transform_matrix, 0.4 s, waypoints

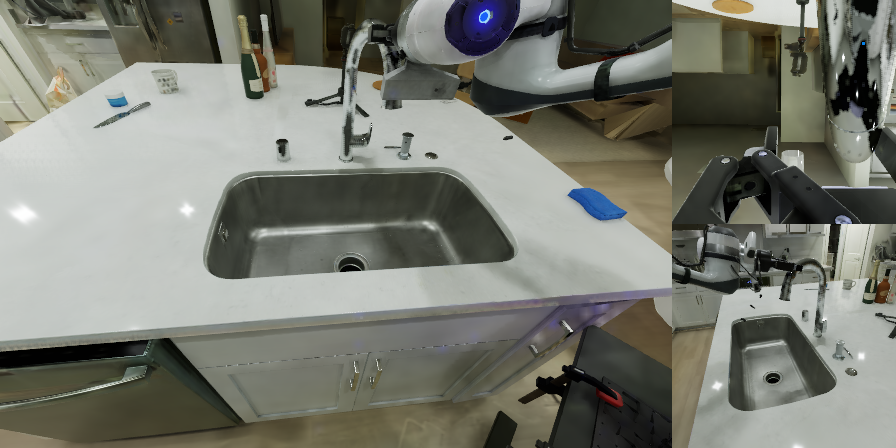R 834 -152 1176, 74 -64 -20, 66 75 0, 73. Camera 445 428 1277, 49 -53 -69, -71 -70 3
matrix: -0.156 0.658 0.737 0.834 0.131 0.753 -0.645 -0.152 -0.979 -0.004 -0.203 1.176; gripper: 0.073

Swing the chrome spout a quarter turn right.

matrix: -0.101 0.707 0.699 0.822 0.090 0.707 -0.702 -0.181 -0.991 -0.008 -0.135 1.175; gripper: 0.072
